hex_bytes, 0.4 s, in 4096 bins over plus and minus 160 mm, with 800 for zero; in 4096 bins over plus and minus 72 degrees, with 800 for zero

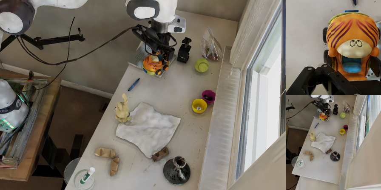R 71 733 745, -2 100 0, -62 -1 78, 66. Camera 822, 0 80 60, 100 0 0

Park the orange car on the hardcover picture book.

701A21930800800800B52
